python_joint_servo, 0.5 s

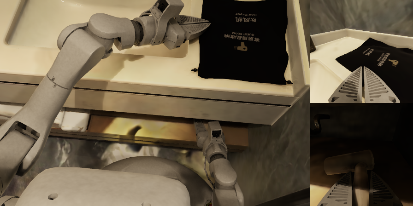R joints -64 -2 -1 -59 -2 18 7, 494 -193 46, 87 15 -47, 17 -99 0, 50. L joints 28 18 27 -116 -19 58 -24, 594 -131 468, 52 -75 -41, -82 -57 0, 2. Camera 21 -38 1111, 43 4 -90, 9 -100 0
right.servo_j([-1.122, -0.040, -0.017, -1.030, -0.038, 0.310, 0.130])
right.gripper.move(0.050)
left.servo_j([0.488, 0.307, 0.476, -2.023, -0.335, 1.010, -0.417])
left.gripper.move(0.002)

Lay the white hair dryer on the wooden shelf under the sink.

right.servo_j([-1.042, -0.035, -0.025, -0.859, -0.045, 0.399, 0.121])
right.gripper.move(0.010)
left.servo_j([0.489, 0.305, 0.481, -2.023, -0.332, 1.015, -0.412])
